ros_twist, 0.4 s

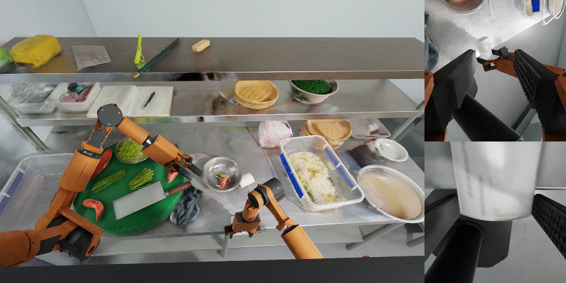R 316 -140 -13, 0 1 -100, 4 -100 -1, 71. L 441 39 250, -15 -69 -71, -16 -69 71, 40. Base. Camera 58 1 853, 66 -4 -75, -3 -100 2

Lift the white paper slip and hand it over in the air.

right_twist: {linear: {x: 0.000, y: 0.000, z: -0.001}, angular: {x: 0.00, y: 0.00, z: 0.00}}
right_gripper: {position: 0.042}
left_twist: {linear: {x: 0.000, y: 0.000, z: 0.000}, angular: {x: 0.00, y: 0.00, z: 0.00}}
left_gripper: {position: 0.053}
cmd_vel: {linear: {x: 0.000, y: 0.000}, angular: {z: 0.000}}
